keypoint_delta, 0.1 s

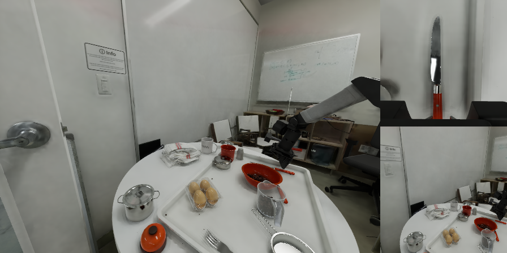R 507 361 605, -22 96 18, 57 -2 82, 26. Camera 400, 1 25 97, 100 -2 0

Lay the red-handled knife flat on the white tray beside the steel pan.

R496520498505502496499503489
